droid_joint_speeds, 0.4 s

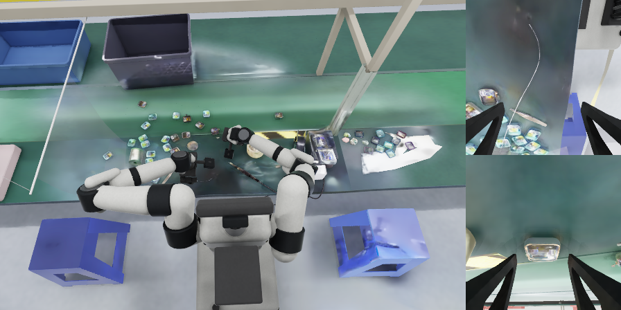R joints -37 20 -55 -88 -78 -16 -73, 523 -30 23, 40 -14 -90, 32 95 0, 59. L joints -53 73 -75 -142 -7 59 -58, 299 178 114, -2 0 -100, -100 0 2, 89. Camera -181 8 1202, 46 -1 -89, -5 -100 -1

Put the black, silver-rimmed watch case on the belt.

[0.02, -0.01, -0.01, 0.03, -0.02, 0.01, 0.02, 0.36, 0.00, 0.00, 0.00, 0.00, 0.00, 0.00, 0.00, 0.01]
